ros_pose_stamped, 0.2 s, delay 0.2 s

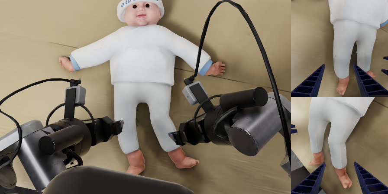R 260 -106 101, 0 49 -87, 58 -71 -40, 67. L 238 75 102, 40 -31 -86, 24 -88 42, 67. Camera 164 -32 1055, 16 3 -99, 19 -98 0
right_pose: {position: {x: 0.2605, y: -0.1060, z: 0.1008}, orientation: {x: -0.922, y: -0.295, z: -0.075, w: 0.240}}
right_gripper: {position: 0.0673}
left_pose: {position: {x: 0.2383, y: 0.0750, z: 0.1019}, orientation: {x: 0.952, y: 0.160, z: 0.177, w: 0.191}}
left_gripper: {position: 0.0672}

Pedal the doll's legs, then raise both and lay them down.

right_pose: {position: {x: 0.2515, y: -0.1037, z: 0.0908}, orientation: {x: -0.924, y: -0.287, z: -0.064, w: 0.244}}
right_gripper: {position: 0.0684}
left_pose: {position: {x: 0.2344, y: 0.0648, z: 0.0923}, orientation: {x: 0.948, y: 0.189, z: 0.172, w: 0.188}}
left_gripper: {position: 0.0683}
